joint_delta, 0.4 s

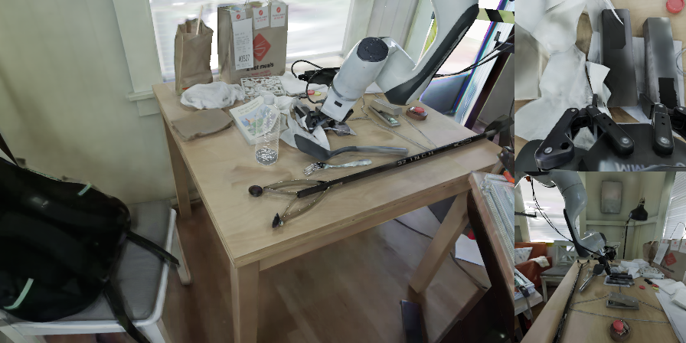R joints -56 49 9 -105 -103 170 -73, 488 -443 17, 26 -40 -88, -84 -55 0, 67. Camera 476 466 557, 18 -75 -63, -97 -25 2

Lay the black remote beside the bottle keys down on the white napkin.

R487400508418621506386499
